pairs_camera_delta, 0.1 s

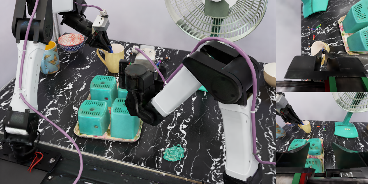R 18 -54 982, 13 -59 80, 99 12 -8, 86. L -115 -177 1191, 83 47 30, -32 84 -43, 12. Camera 714, 0 -79 -61

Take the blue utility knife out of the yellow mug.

R: position x=+0 y=+0 z=+0 rotation rx=+0.0 ry=+0.0 rz=+0.0 | L: position x=-2 y=-21 z=-23 rotation rx=+1.5 ry=+0.5 rz=-0.7 grip=-12
